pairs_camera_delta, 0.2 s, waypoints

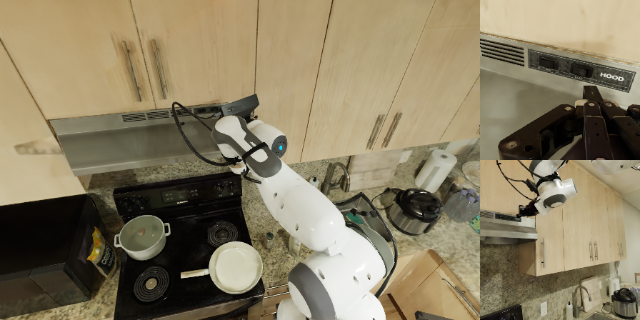R -66 -169 989, -52 -38 76, 84 -39 37, 0. Camera 1463, 0 -76 -65

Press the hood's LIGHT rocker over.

position x=-18 y=-5 z=+9 rotation rx=-1.9 ry=-2.7 rz=+1.3 grip=-1
